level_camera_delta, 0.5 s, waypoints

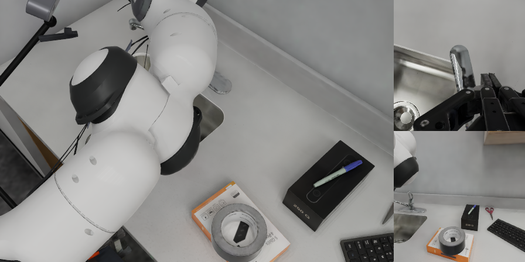R -127 743 897, -45 84 30, 46 -7 89, 0. Camera 897, 0 83 56, 100 0 0

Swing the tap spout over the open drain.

R481527492503502500500
